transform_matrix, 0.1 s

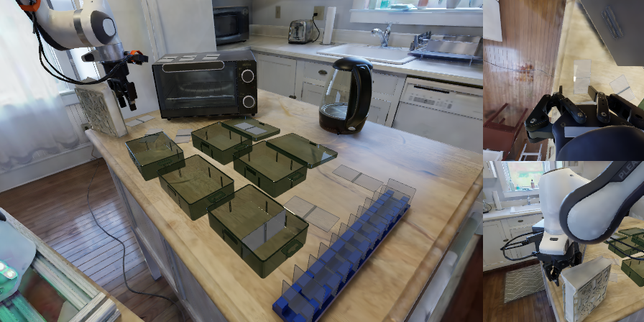R 554 282 58, 0 -3 -100, -12 -99 3, 66. Camera 9 -560 384, 71 45 -54, 52 -85 -4
matrix: 0.993 -0.119 0.005 0.554 -0.118 -0.992 -0.031 0.282 0.009 0.030 -1.000 0.058; gripper: 0.066

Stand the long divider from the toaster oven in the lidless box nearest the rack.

matrix: 0.994 -0.111 0.004 0.543 -0.111 -0.994 -0.007 0.284 0.004 0.006 -1.000 0.061
